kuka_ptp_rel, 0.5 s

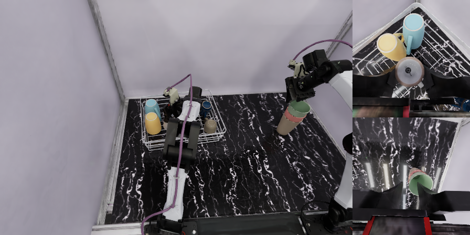R joints 5 121 130 -71 5 -2, 472 -279 228, 49 -4 -87, 8 -99 9, 45. L joints -15 122 96 -35 -52 -53, 500 293 116, 49 68 -54, 80 -60 -2, 67. Camera -115 290 836, 64 -3 -77, -5 -100 0

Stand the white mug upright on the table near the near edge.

R: PTP_REL {A1 1.71, A2 -6.28, A3 -8.29, A4 1.61, A5 -25.28, A6 14.51}
R: GRIP(45.5)
L: PTP_REL {A1 -0.72, A2 -24.21, A3 -13.56, A4 9.82, A5 12.55, A6 -2.00}
L: GRIP(25.6)
